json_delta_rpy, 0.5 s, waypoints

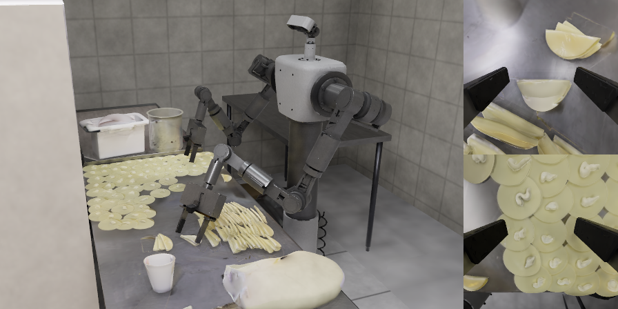R 406 -425 62, 29 1 -96, -1 -100 -1, 94. L 595 269 36, 48 25 -84, 45 -89 0, 94. Camera 942 1679 862, -32 -88 -34, -94 34 0

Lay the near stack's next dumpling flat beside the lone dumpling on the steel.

{"right": {"position": {"x": 0.0, "y": -0.1, "z": 0.0}}, "left": {"position": {"x": -0.4, "y": -2.1, "z": -11.3}, "rotation": {"roll": -0.2, "pitch": -0.2, "yaw": -0.8}, "grip": 0.87}}
